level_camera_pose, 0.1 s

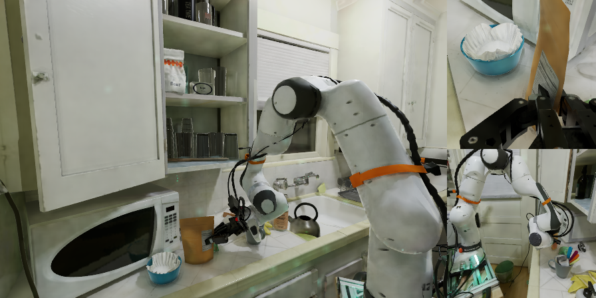R -67 436 814, -89 45 -5, -5 1 100, 12. Camera 519, 0 9 100, 100 0 0
R483609453411545495495501600012

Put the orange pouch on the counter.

R483609455409542496496500600050
